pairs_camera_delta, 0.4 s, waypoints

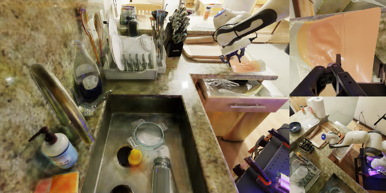R 588 -218 916, 56 64 52, -82 35 44, 54. Camera 494, 2 -73 -68

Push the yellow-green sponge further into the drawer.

position x=-19 y=-22 z=-36 rotation rx=-0.1 ry=-0.6 rz=+0.5 grip=+1
